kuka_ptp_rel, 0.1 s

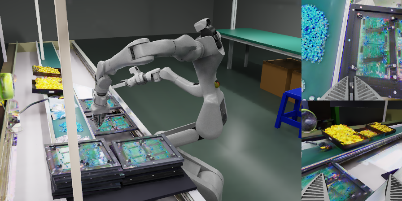R joints -78 0 1 -124 0 -46 -1, 512 -250 108, 94 -4 -33, -4 -100 2, 118. L joints -59 74 151 -111 -77 40 -14, 356 302 46, 29 -26 -92, -68 -74 0, 7. Base. Camera -532 1759 806, 34 -88 -34, -93 -36 0

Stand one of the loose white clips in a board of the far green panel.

L: PTP_REL {A1 -0.16, A2 -1.25, A3 0.97, A4 -0.30, A5 -1.23, A6 -2.45, A7 1.06}
L: GRIP(0.0)
